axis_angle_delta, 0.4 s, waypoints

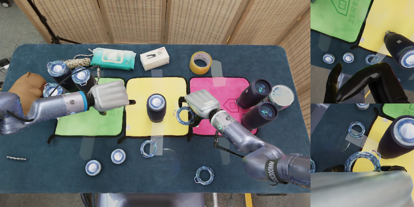R 448 -126 174, -23 41 -89, 89 46 -2, 68, tips -10 88 128, -20 143 143, -27 81 91, -40 84 74, -56 80 64. L 455 115 221, -19 -8 -98, 39 -92 0, 86, tips 21 76 136, 33 148 144, 34 79 85, 49 83 74, 61 81 59. Camera 229 -18 865, 35 1 -94, 3 -100 0

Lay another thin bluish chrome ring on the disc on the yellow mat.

right position: 1.5 1.1 1.9; rotation: 0.18 -0.38 0.91 1.0; gripper: 5.5; thumb: 0.0 -0.1 0.1; index: 0.0 0.0 0.0
left position: 0.0 0.1 0.0; rotation: -0.22 0.73 0.64 0.8; gripper: 9.3; thumb: 0.0 0.0 0.0; index: 0.0 0.0 0.0
